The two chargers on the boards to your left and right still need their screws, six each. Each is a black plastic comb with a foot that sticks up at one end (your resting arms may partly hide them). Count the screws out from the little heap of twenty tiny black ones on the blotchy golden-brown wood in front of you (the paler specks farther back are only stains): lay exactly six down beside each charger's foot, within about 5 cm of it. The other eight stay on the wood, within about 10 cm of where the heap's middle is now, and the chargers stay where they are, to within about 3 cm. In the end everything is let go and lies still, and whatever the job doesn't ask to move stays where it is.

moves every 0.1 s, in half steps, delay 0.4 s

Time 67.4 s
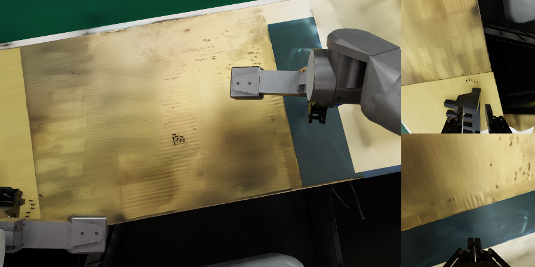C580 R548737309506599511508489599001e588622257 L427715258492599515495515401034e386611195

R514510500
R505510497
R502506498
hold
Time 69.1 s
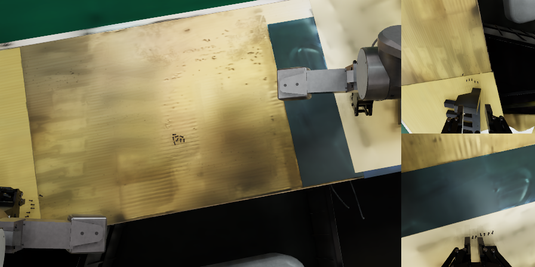C580 R563736312510599513500486599011e597620253 L427715258492599515495515401034e386611195

R497448506
R500474500
R500490502
hold
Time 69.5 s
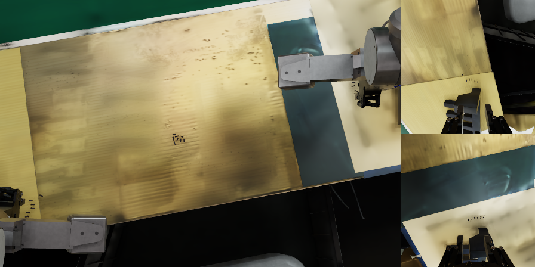C580 R561719313509599513501487599035e601614251 L427715258492599515495515401034e386611195

hold
hold
hold
hold
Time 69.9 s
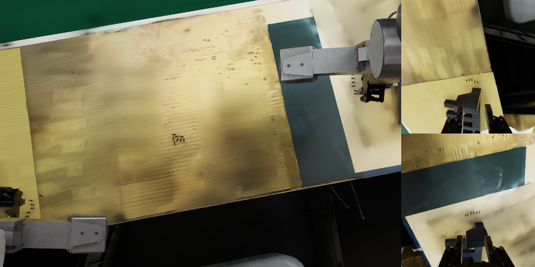C580 R561716313509599513501487599035e602611251 L427715258492599515495515401034e386611195

hold
hold
hold
hold
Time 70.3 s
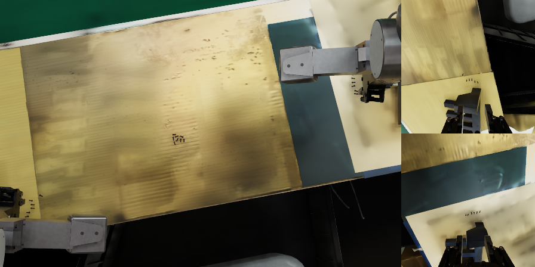C580 R561716313509599513501487599035e602611251 L427715258492599515495515401034e386611195

hold
hold
hold
hold
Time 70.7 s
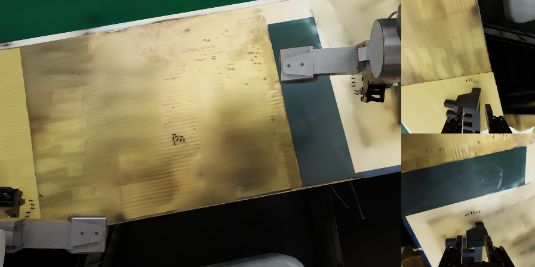C580 R561716313509599513501487599035e602611251 L427715258492599515495515401034e386611195

done
